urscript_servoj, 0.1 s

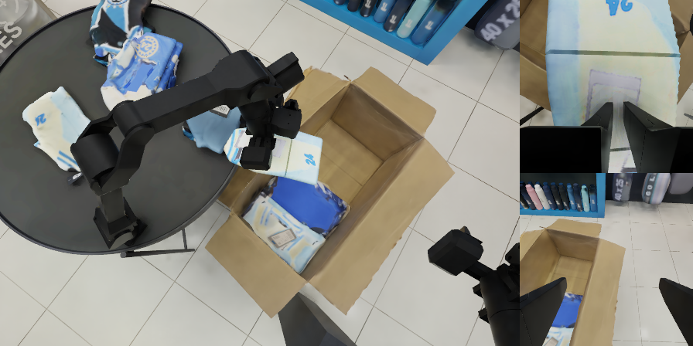R joints 1 69 73 -45 0 -2, 347 -308 286, 76 0 -65, 2 -100 3, 86. L joints -22 115 100 -70 17 44, 352 110 126, -4 -31 -95, -92 -36 16, 7. Camera 147 0 753, 21 14 -97, 55 -84 0
servoj([0.0092, 1.2034, 1.2713, -0.7790, 0.0048, -0.0265]) # right
rq_move(1) # right
servoj([-0.3883, 2.0113, 1.7451, -1.2279, 0.3034, 0.7690]) # left
rq_move(235) # left

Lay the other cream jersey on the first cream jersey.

rq_move(0) # right
servoj([-0.2830, 1.9886, 1.8751, -1.3366, 0.3042, 0.7216]) # left
rq_move(255) # left
